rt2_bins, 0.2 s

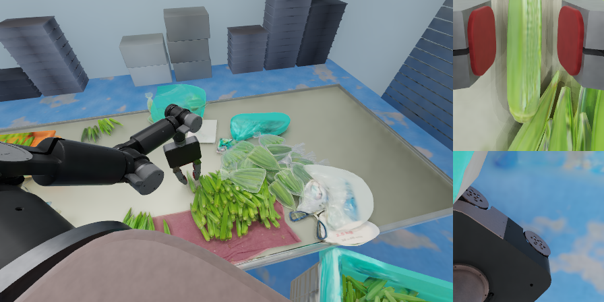R 143 -562 66, 0 0 -100, -79 -61 0, 106. L 450 485 31, 0 0 -100, 80 -60 0, 42. Base. Head 30 48. Camera 66 41 862, 57 34 -74, 51 -86 -1

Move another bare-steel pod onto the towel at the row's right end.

0 128 128 128 128 128 128 0 127 128 118 128 128 128 159 128 128 128 128 128
